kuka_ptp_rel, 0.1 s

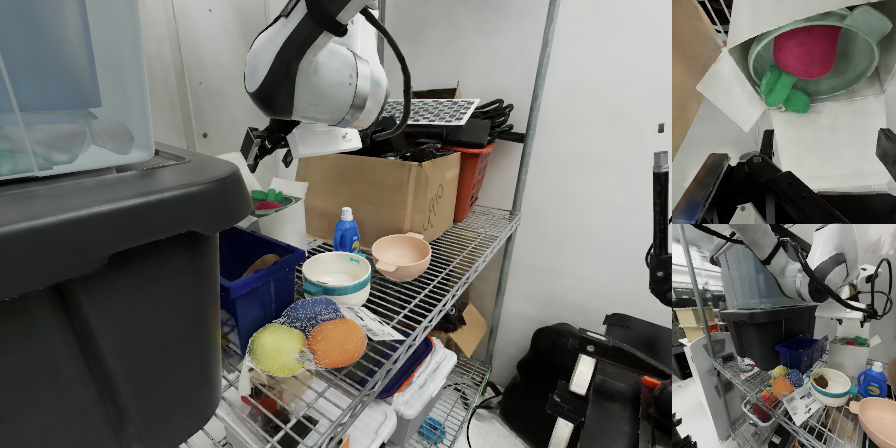R joints 6 59 -12 -68 26 168 -17, 914 -57 219, 68 -4 -73, 7 100 2, 71. Camera 344 340 360, 65 -67 -37, -72 -69 -1

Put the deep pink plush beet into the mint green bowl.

PTP_REL {A1 0.04, A2 0.03, A3 -0.02, A4 0.03, A5 0.05, A6 0.11, A7 -0.06}
GRIP(70.6)
